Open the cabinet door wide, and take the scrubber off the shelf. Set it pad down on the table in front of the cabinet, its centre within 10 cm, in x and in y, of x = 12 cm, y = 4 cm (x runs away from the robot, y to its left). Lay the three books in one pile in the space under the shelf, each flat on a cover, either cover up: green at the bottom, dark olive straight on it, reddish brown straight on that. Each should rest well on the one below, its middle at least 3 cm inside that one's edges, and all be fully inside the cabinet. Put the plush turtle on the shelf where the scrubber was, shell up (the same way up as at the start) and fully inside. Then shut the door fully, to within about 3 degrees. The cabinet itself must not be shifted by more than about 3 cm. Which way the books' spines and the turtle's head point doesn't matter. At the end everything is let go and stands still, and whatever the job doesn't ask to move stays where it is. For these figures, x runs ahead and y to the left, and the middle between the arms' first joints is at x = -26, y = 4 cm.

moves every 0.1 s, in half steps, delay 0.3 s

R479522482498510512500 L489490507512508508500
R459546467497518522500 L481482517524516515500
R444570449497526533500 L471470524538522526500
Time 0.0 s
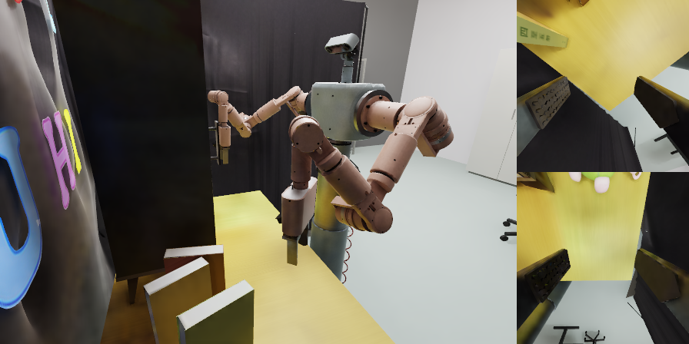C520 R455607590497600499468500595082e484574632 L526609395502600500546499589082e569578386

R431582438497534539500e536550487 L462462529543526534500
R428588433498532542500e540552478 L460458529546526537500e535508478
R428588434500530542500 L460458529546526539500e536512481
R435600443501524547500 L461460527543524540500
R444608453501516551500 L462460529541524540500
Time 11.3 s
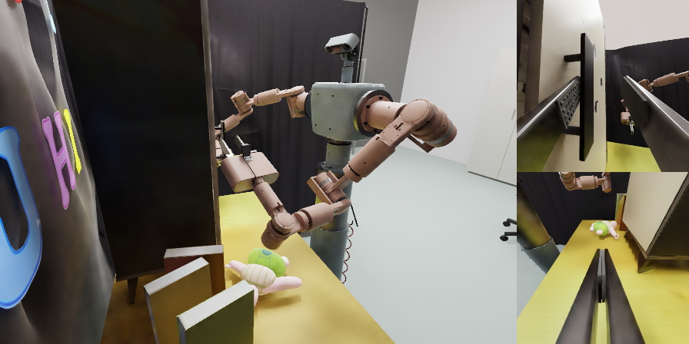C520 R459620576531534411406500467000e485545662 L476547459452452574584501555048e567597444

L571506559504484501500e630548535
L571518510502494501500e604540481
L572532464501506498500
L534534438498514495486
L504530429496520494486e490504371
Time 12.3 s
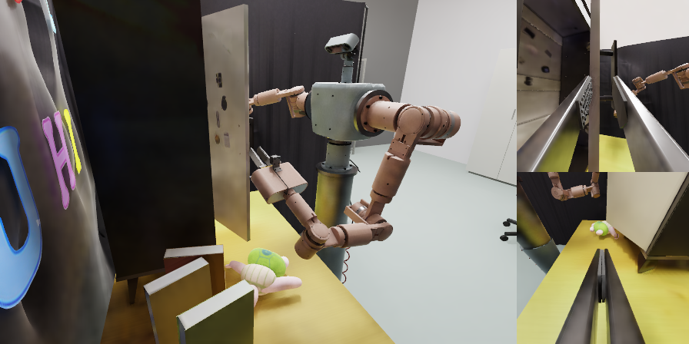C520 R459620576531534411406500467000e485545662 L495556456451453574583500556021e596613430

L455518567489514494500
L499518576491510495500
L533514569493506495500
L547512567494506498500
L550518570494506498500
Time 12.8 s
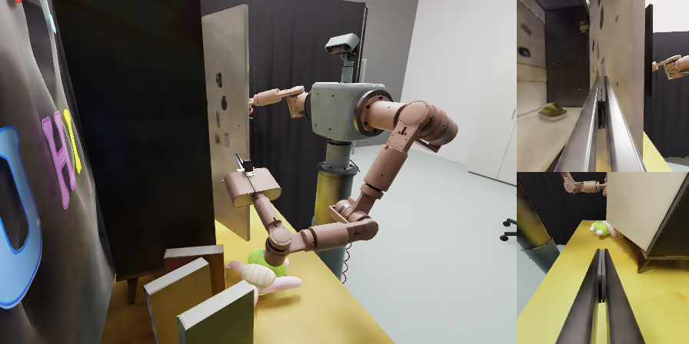C520 R459620576531534411406500467000e485545662 L481562461462463585591501541000e578603416

L548518576495504496500
L547518584495502496500
L542518597493502495500
L536518608493502495500
L526518615492500497500
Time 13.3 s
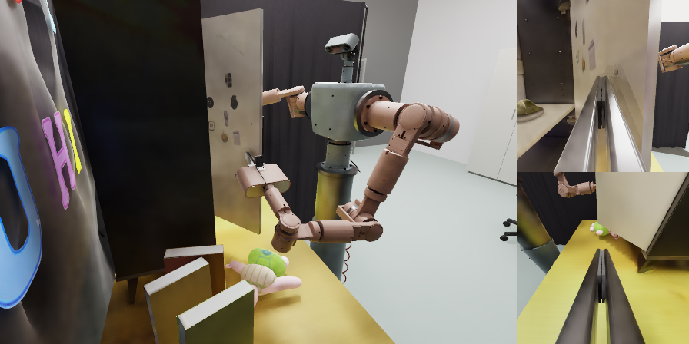C520 R459620576531534411406500467000e485545662 L491566479464470588592501538000e586609424

L516516618492500497500e525512536
L503514618495498496500e515508531
L495516617495496496500
L484514613495494496500
L476510610495494496500e486496535
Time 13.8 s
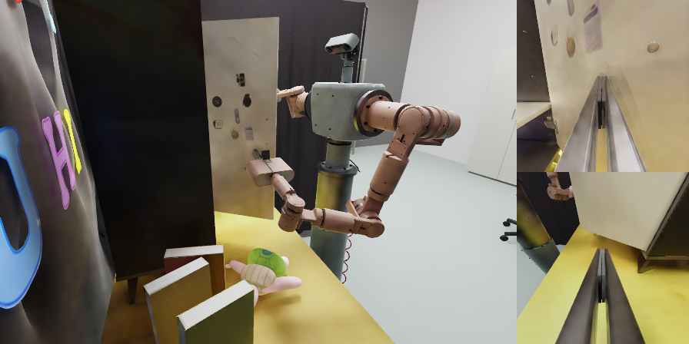C520 R459620576531534411406500467000e485545662 L497571506462478590592501539000e593613436

L470508600497492497500e479492522
L466510590496492499500
L465506583496492499500
L463504576499492497500
L480500544e480492504
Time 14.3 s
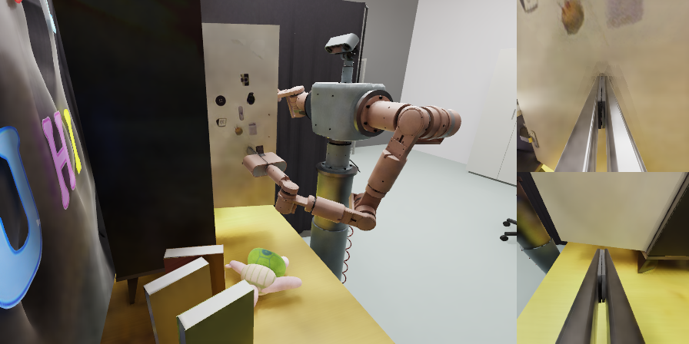C520 R459620576531534411406500467000e485545662 L489575532455484588589500546000e591613445

L499496516e488498481
L505500504
L505498504
L505498504
L505498504
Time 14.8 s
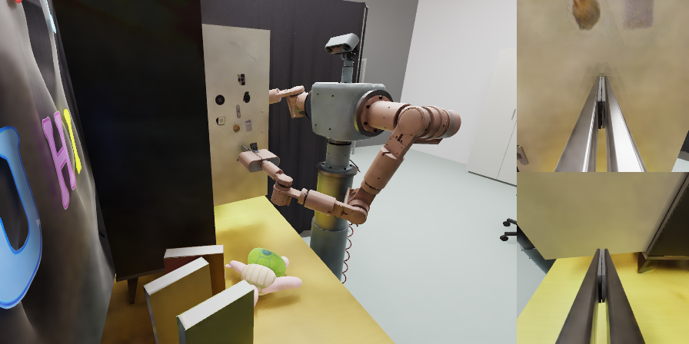C520 R459620576531534411406500467000e485545662 L483576544451486586587500550000e587610451

L503500503
hold
hold
hold
L479494469508484501500
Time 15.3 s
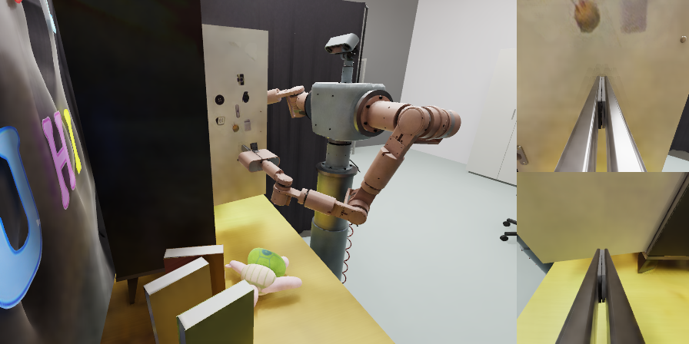C520 R459620576531534411406500467000e485545662 L483576544451486586587500550000e587611451

L457488441516466501500
L439488413525452500500
L428484397532444500500e558510541
L420498389527446488500e531504519
L416514394524452473500
L410516399513458462514
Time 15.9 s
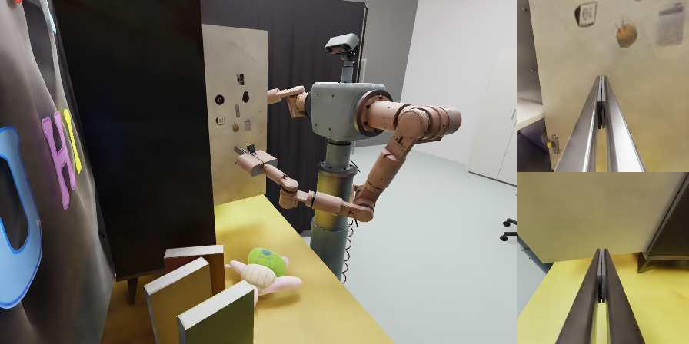C520 R459620576531534411406500467000e485545662 L474573530431474567570496571000e595612457

L407518408509466455507
L401508419485478459512e334442338
L393500425468490459511
L386488426456502463526
L384480432451510466521
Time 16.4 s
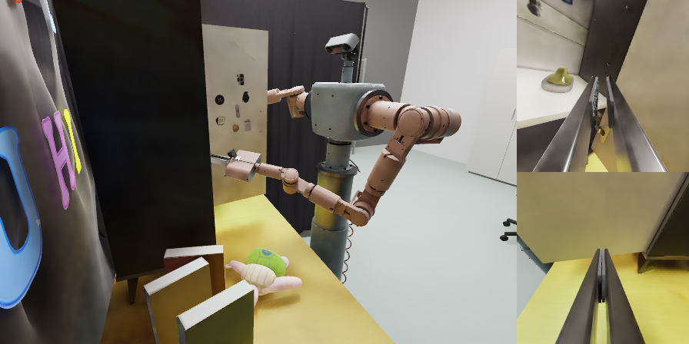C520 R459620576531534411406500467000e485545662 L452577505406489533534470589009e589612450

L399478437457510470520
L417474448466510475514e419356478
L456480474483506488505e465432505
L486486497
hold
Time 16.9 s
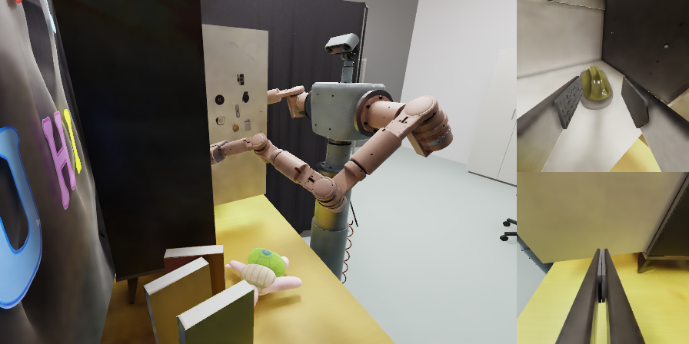C520 R459620576531534411406500467000e485545662 L423577486411536529530497595051e546573417

hold
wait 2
L487520506
L473540512499502497500
L467544516
L465536515e497510552
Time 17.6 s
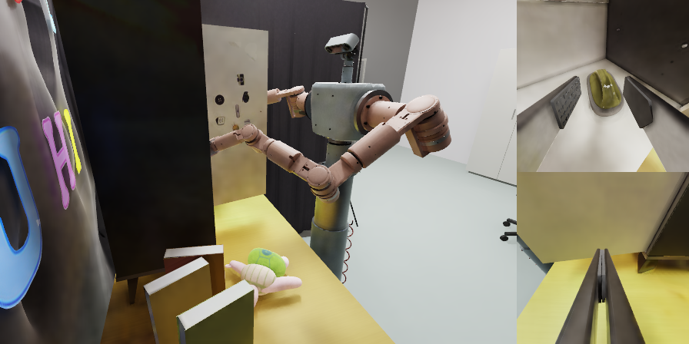C520 R459620576531534411406500467000e485545662 L419575484413540528531500595053e542565418

L462524517e494504555
L464520519
L464512517
L465508515
L480504510500500500460
